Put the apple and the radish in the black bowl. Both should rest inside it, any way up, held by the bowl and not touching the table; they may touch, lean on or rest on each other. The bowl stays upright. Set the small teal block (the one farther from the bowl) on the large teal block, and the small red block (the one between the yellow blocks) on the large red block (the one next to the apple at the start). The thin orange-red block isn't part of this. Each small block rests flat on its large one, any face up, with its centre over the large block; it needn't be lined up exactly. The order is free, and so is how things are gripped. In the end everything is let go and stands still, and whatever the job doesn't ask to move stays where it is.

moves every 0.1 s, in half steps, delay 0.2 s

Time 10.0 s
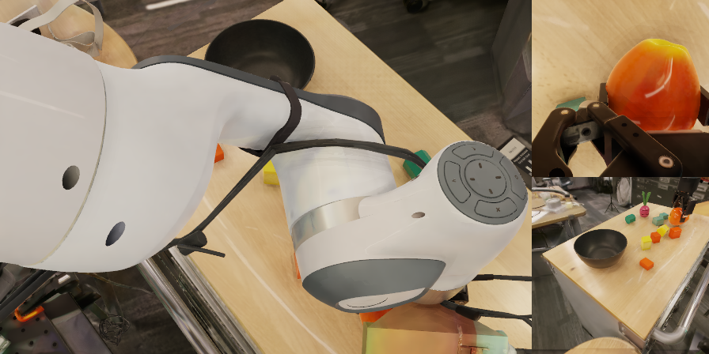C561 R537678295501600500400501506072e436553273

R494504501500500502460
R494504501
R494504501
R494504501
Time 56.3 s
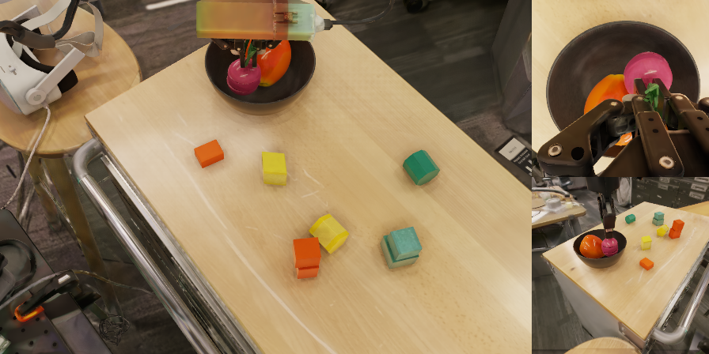C561 R492661381499600499400499497013e425555290

R490510497
R490506497502502500540
R490504497502502500540
R490504497502502500540
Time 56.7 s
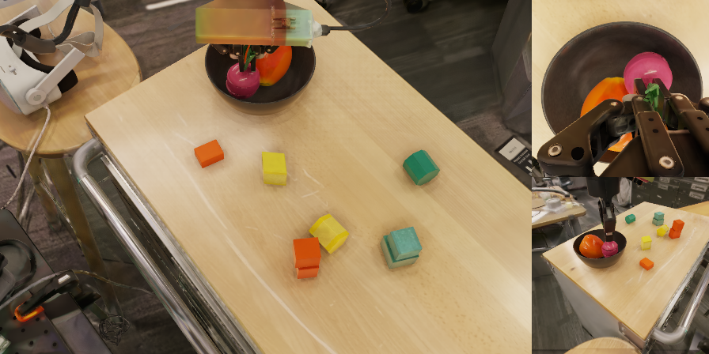C561 R491663381499600499400499497014e425555291

R490504497502502500536
R490504497502502500527
R491500495500502500518
R495496493500500500508
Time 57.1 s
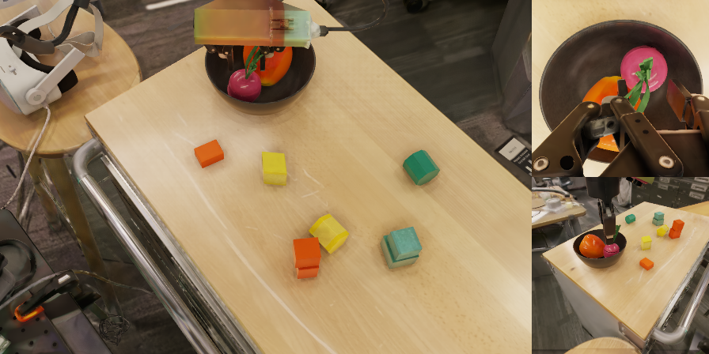C561 R491663381499600499400499497047e425555291

R499494492
R501492494
R501494496
R500496498
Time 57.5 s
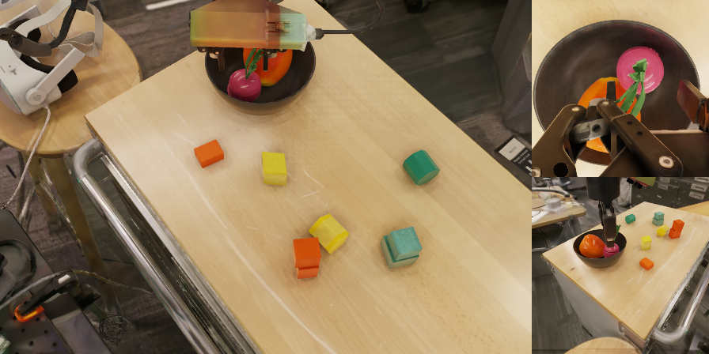C561 R490664381499600500400499498060e425555290

R500500498
hold
hold
R500474500
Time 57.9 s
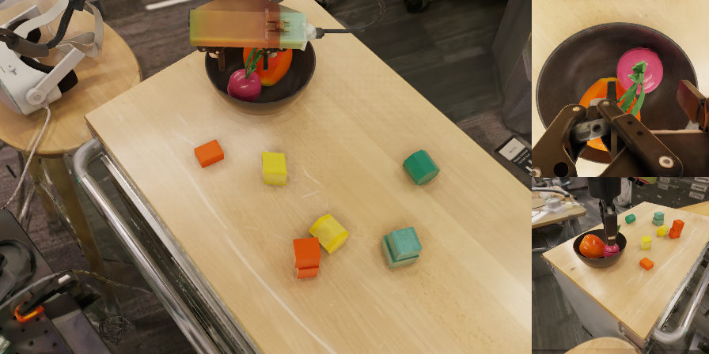C561 R490663381500600500400500498060e425554289

R502446502
R495402493
R488368484
R472364461
R458376443
R457404439
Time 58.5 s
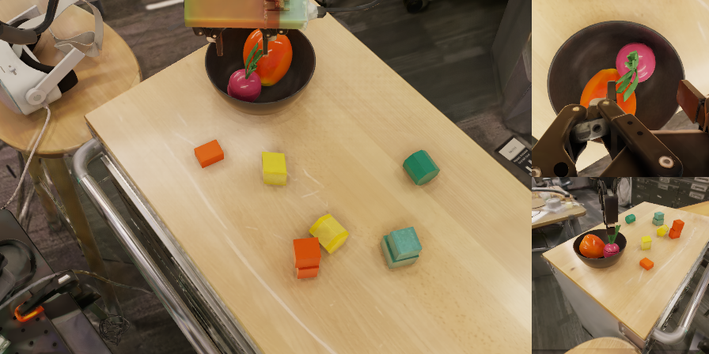C561 R489651380500600501400501497060e422552285

R458428443
R468460460
R478484475
R488498486
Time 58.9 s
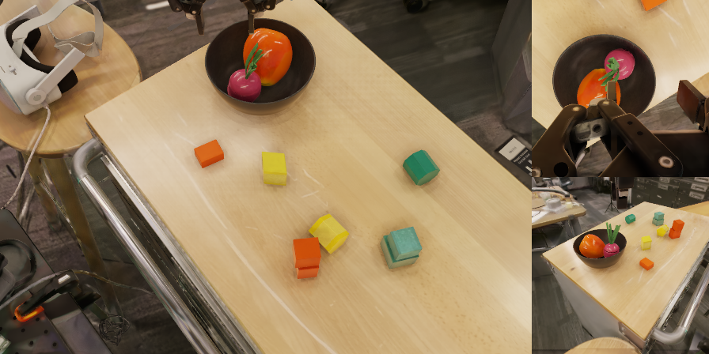C561 R485635373501600501400501497060e417547276

R493504493
R495504495
R495502497
hold
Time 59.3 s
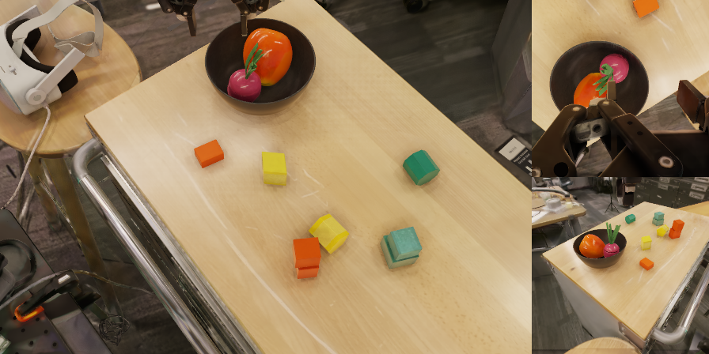C561 R483634371501600501400501497060e415546273

hold
hold
R501498504
R501498506
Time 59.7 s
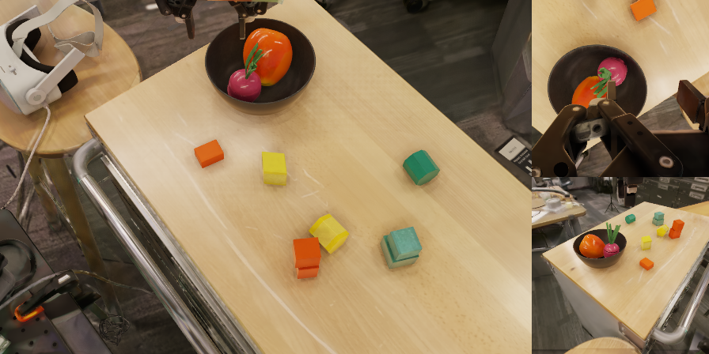C561 R483635370500600500400500498060e415546273

R503498506
R503498506
R503498504
R503500504
R503502504
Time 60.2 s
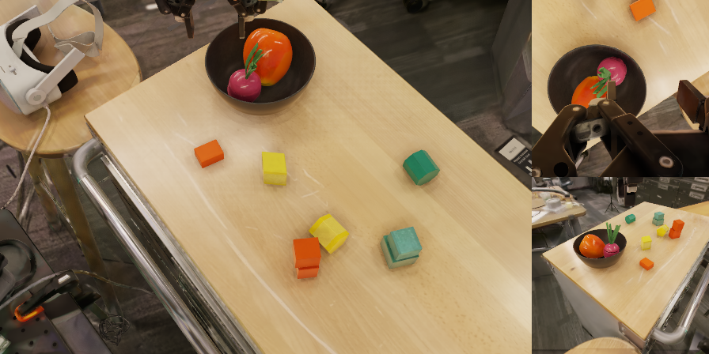C561 R483634370500600500400500498060e415546273

R503504504
R500502502
hold
hold
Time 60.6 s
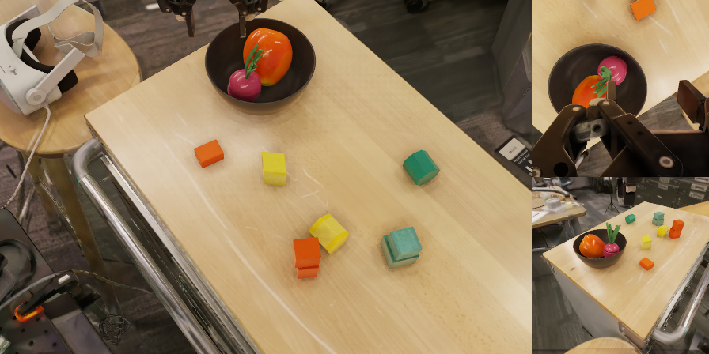C561 R483634371500600500400500498060e415546274

hold
hold
hold
hold
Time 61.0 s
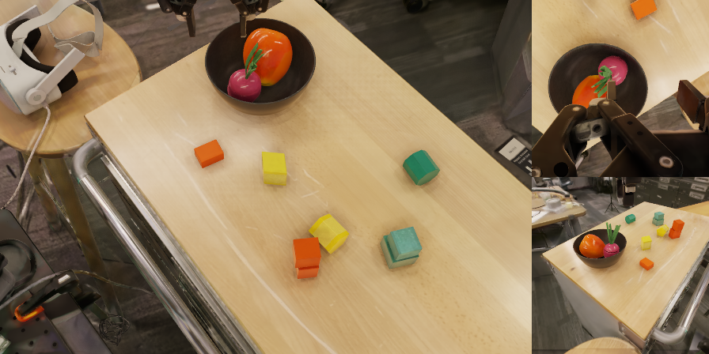C561 R483634371500600499400500498060e415546274

hold
hold
hold
hold
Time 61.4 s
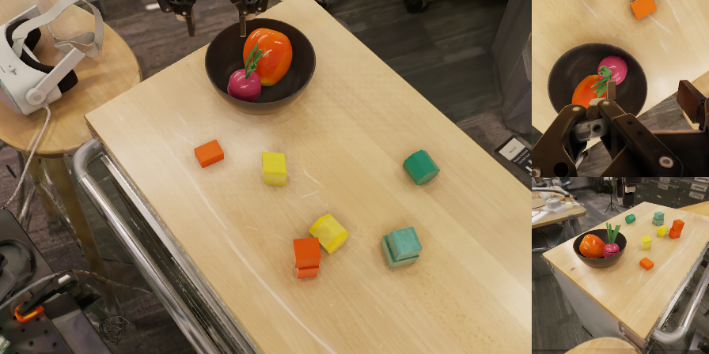C561 R483634371500600499400500497060e415546274

hold
hold
hold
hold
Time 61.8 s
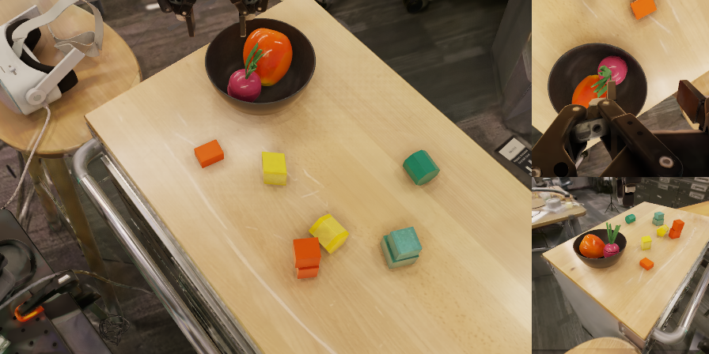C561 R483634371500600499400500497060e415546274

done
